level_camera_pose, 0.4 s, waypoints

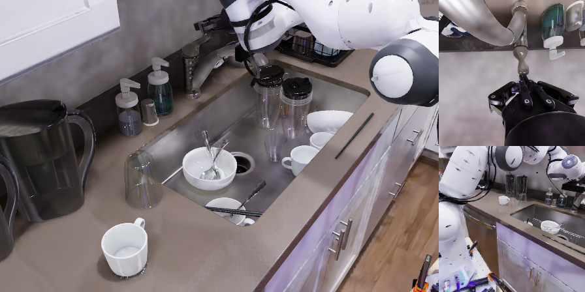R -55 526 1203, -71 40 58, -63 -1 -77, 6. Camera 768, 0 62 78, 100 0 0
R486631551429540558437499423006

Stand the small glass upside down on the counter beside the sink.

R498628541429540558436498423006
